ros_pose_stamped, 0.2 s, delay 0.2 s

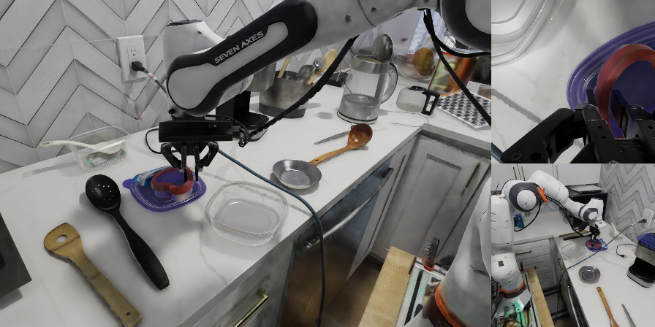R 602 76 48, 1 0 -100, 69 72 0, 21. Camera 152 509 476, 47 -70 -53, -80 -59 6
pose: {position: {x: 0.6016, y: 0.0756, z: 0.0481}, orientation: {x: 0.372, y: 0.928, z: -0.001, w: 0.003}}
gripper: {position: 0.0213}

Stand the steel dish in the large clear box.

pose: {position: {x: 0.5986, y: 0.0736, z: 0.0729}, orientation: {x: 0.371, y: 0.929, z: 0.003, w: -0.001}}
gripper: {position: 0.0277}
